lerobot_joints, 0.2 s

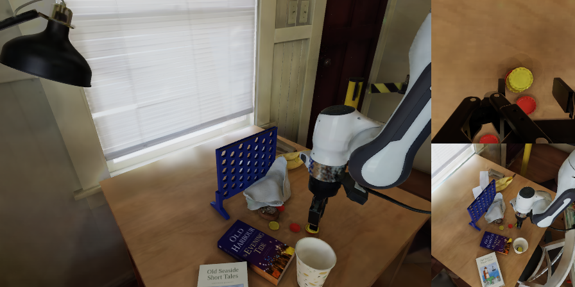R joints -25 13 15 -150 -11 163 8, 429 -54 56, 0 2 -100, 13 99 2, 58. Camera 444 526 605, 41 -78 -47, -90 -43 -6
{"j1.pos": -25.2, "j2.pos": 13.3, "j3.pos": 15.2, "j4.pos": -149.5, "j5.pos": -10.6, "j6.pos": 162.6, "j7.pos": 8.3, "grip.pos": 66}

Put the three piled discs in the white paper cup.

{"j1.pos": -23.4, "j2.pos": 14.6, "j3.pos": 13.1, "j4.pos": -148.3, "j5.pos": -13.8, "j6.pos": 162.9, "j7.pos": 11.0, "grip.pos": 66}
